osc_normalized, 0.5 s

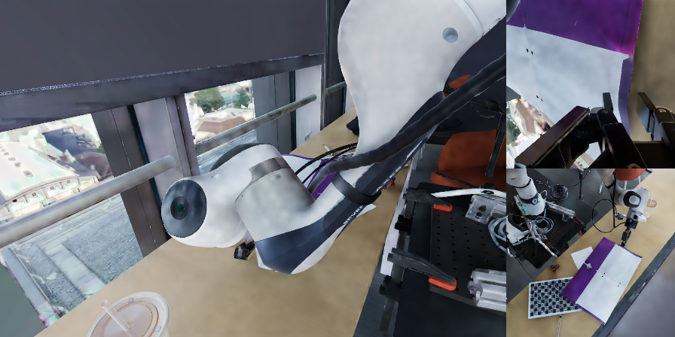R 634 212 27, 25 -69 -68, -11 67 -73, 26. Camera 325 586 414, 58 -70 -42, -80 -60 -9

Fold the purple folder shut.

[0.002, -0.048, 0.008, -0.001, 0.001, -0.002, 0.39]
